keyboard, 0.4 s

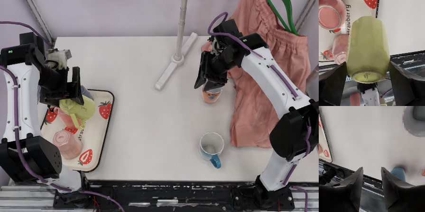R 123 741 503, -40 88 25, 91 42 -2, 34. L -305 714 428, 21 95 24, 98 -21 -3, 74. Camera 948, -2 87 50, 100 3 0

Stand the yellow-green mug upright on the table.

R> a7 r14 s21 j9 x1 L> d55 f6 s6 k1 e1 l12 x41
